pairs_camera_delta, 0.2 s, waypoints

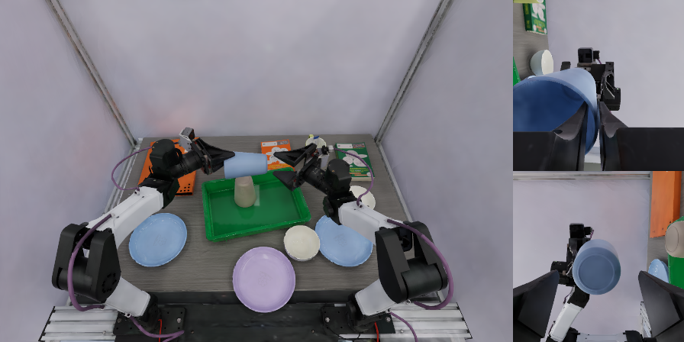R 69 -24 805, -73 -53 43, 2 61 79, 86. L -81 -50 777, 82 -42 38, 5 -61 -79, 7. Camera 882, -2 -62 -78

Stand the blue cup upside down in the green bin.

R: position x=-18 y=-1 z=+0 rotation rx=-0.2 ry=+0.6 rz=-0.7 grip=+1 | L: position x=-1 y=-1 z=+1 rotation rx=+0.2 ry=-0.8 rz=+0.1 grip=-7
